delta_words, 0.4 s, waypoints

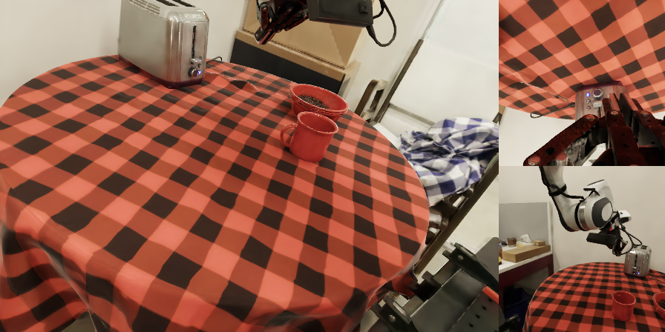R 60 136 649, -31 85 43, -81 0 -58, 9. Camera 349, 14 55 82, 97 -24 0

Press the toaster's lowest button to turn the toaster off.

R left 58 down 78 away 103 tipaway 9 ccw 7 tipleft 7 close 9
